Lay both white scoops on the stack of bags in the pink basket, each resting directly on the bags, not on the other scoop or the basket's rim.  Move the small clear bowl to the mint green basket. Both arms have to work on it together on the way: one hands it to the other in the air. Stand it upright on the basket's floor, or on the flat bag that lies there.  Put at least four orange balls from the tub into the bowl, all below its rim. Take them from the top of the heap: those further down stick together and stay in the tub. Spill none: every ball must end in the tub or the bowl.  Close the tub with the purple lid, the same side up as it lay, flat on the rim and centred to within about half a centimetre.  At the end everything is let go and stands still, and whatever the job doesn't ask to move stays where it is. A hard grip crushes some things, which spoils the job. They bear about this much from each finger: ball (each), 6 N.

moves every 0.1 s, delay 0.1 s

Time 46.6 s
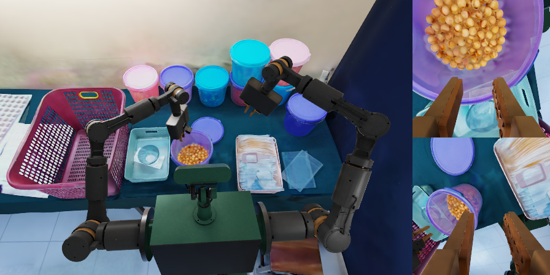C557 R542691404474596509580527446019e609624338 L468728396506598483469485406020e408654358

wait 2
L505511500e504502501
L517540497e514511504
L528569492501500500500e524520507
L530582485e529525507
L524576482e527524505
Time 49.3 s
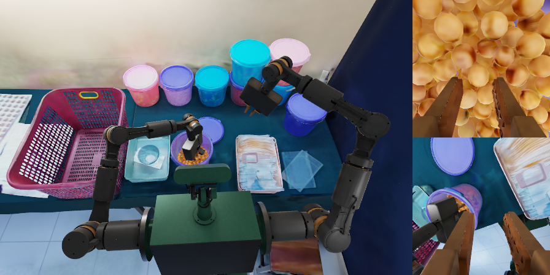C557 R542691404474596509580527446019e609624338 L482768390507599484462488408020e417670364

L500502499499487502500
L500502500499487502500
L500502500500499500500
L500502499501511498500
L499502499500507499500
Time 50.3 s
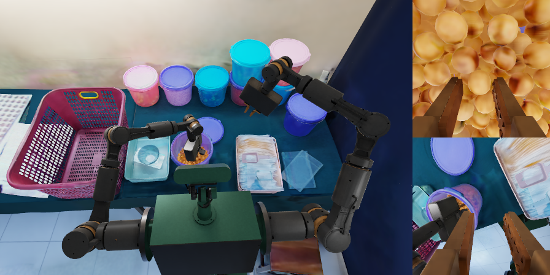C557 R542691404474596509580527446019e609624338 L483769390507598484470487406020e418670364

L502502499
hold
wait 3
L500500500500500500494
L500500500500500500494
hold
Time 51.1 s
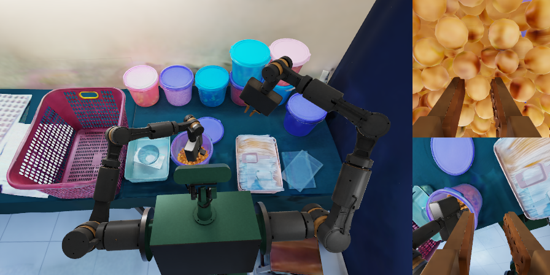C557 R542691404474596509580527446020e609624338 L483770390507598484469487406017e418671364

hold
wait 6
L499491502
L499482503
L497472505
L494463507
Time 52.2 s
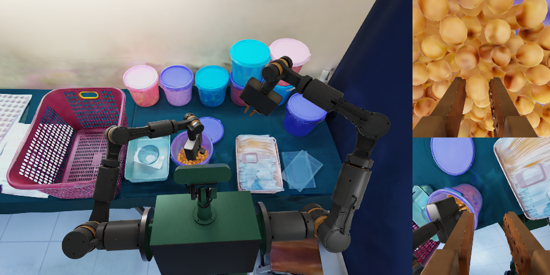C557 R542691404474596509580527446020e609624338 L483766390506598483470486406016e417669364

L483464508502500500500
L474468508504500501500
L466469508504500501500
L463472508503500501500e465481496
L461473508503500501500e464483494
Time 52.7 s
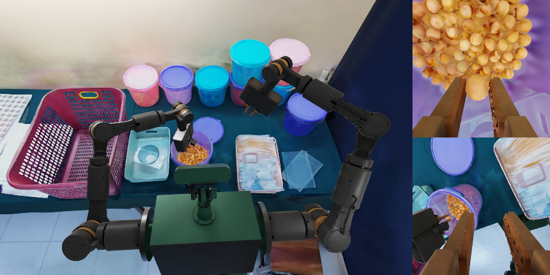C557 R542691404474596509580527446020e609624338 L470748394505599487470489405016e406658360

L462473507503499501500
L462472508504499501500
L463473508504500501500
L479484504
L495495501
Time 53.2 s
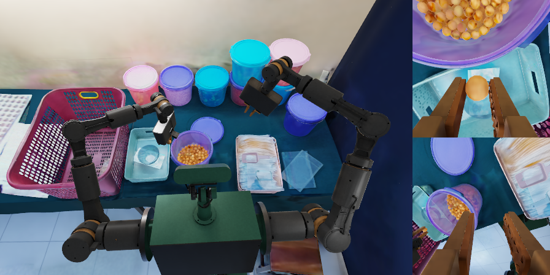C557 R542691404474596509580527446020e609624338 L451734397503600493470494405016e390649355

hold
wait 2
L496507504e497502501
L484525514502499500500e492506504
L469546522504498501500e486511507
L457561523504498502500e483516510
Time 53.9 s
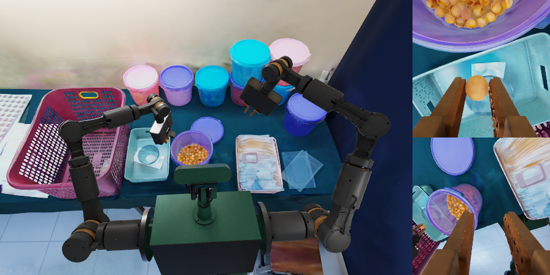C557 R542691404474596509580527446020e609624338 L445741401502600496471497404016e387650356

L449572518503499502500e480520511
L447573508e479521511
L451566497500501501500e481520509
L462552492e485516506
L477532493499501500500e491511504
